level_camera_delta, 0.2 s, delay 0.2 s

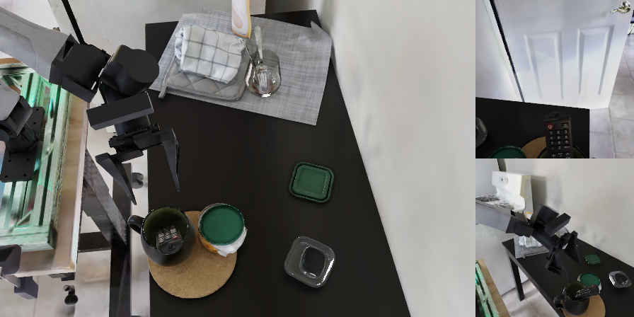R -141 672 333, 32 34 -89, -95 8 -31, 73. Camera 880, 0 86 51, 100 0 0

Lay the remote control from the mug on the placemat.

R508546465496496510500
